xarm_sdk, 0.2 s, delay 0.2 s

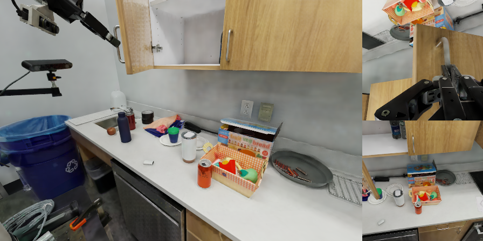R 386 172 590, 69 -32 -64, 41 91 -2, 9. Camera 166 -342 531, 65 66 -38, 71 -71 -2
arm.set_servo_cartesian([386.2, 172.0, 590.4, -178.6, 50.0, 156.8])
arm.set_gripper_position(82)

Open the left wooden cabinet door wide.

arm.set_servo_cartesian([329.9, 264.0, 591.2, -180.0, 49.9, 147.1])
arm.set_gripper_position(2)
